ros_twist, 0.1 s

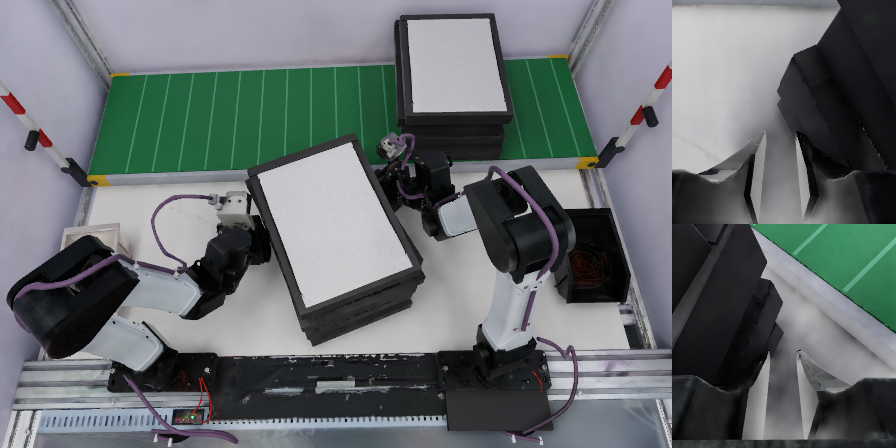R 375 -90 42, 57 73 -39, 72 -66 -19, 23. L 279 139 38, 88 -18 -44, -11 -98 18, 24. Camera -177 -51 953, 46 3 -89, 0 -100 -4

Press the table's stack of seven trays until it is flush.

right_twist: {linear: {x: -0.021, y: 0.010, z: 0.005}, angular: {x: 0.05, y: 0.06, z: -0.28}}
right_gripper: {position: 0.025}
left_twist: {linear: {x: 0.085, y: 0.002, z: 0.029}, angular: {x: 0.06, y: -0.06, z: -0.30}}
left_gripper: {position: 0.025}
